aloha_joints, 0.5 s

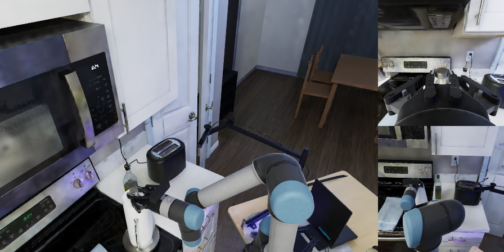R joints -206 -83 124 -212 -115 4, 227 540 344, 77 63 -13, 63 -78 0, 33. Camera -483 565 1121, 78 -28 -56, -34 -94 0
[-3.591, -1.454, 2.157, -3.697, -2.004, 0.066, 0.39]

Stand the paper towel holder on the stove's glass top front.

[-3.556, -1.498, 2.267, -3.761, -1.971, 0.060, 0.07]
